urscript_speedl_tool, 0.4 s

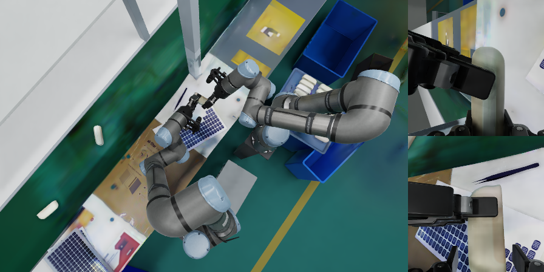R 13 1099 337, -54 81 -21, 46 50 73, 64. L -31 1106 362, 46 50 73, -26 87 -43, 34. Camera 1256, 0 99 15, 100 0 0

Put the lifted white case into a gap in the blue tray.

speedl(in_tool([-0.001, 0.003, 0.002, 0.00, 0.00, 0.00]), a=5) # right
rq_move(254) # right
speedl(in_tool([0.000, 0.000, 0.000, 0.00, 0.00, 0.00]), a=5) # left
rq_move(255) # left
